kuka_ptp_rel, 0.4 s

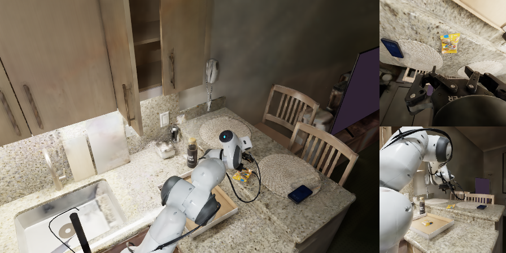R joints 1 33 23 -85 -32 150 23, 800 270 287, 58 11 -81, -28 96 -7, 88. Camera -152 -501 1354, 48 66 -58, 80 -59 0

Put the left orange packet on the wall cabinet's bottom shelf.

PTP_REL {A1 -0.15, A2 5.43, A3 0.13, A4 4.70, A5 0.70, A6 1.06, A7 -6.16}
GRIP(87.4)
